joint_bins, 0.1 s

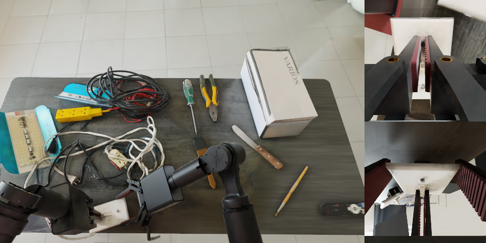R joints -94 91 106 -113 68 104 98, 256 -95 21, -23 71 -66, -95 -32 -1, 69. L joints 8 99 -16 -83 -74 90 139, 235 -28 41, 0 0 -100, 95 32 0, 5. Camera 174 -272 764, 45 0 -89, 1 -100 0

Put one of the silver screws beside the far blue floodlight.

128 128 128 128 128 128 128 83 129 128 127 128 129 129 105 0
